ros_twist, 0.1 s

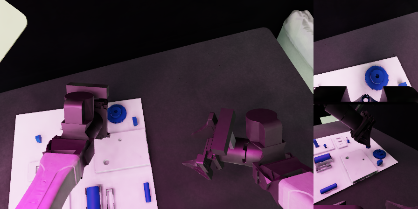R 335 -159 108, 56 72 -42, 79 -61 0, 73. L 500 42 62, 68 -29 -67, -39 -92 1, 13. Camera 158 -2 769, 44 -15 -89, -32 -95 1

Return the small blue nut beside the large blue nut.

right_twist: {linear: {x: 0.000, y: 0.000, z: 0.000}, angular: {x: 0.00, y: 0.00, z: 0.00}}
right_gripper: {position: 0.074}
left_twist: {linear: {x: -0.003, y: -0.001, z: -0.024}, angular: {x: 0.02, y: 0.04, z: 0.00}}
left_gripper: {position: 0.000}
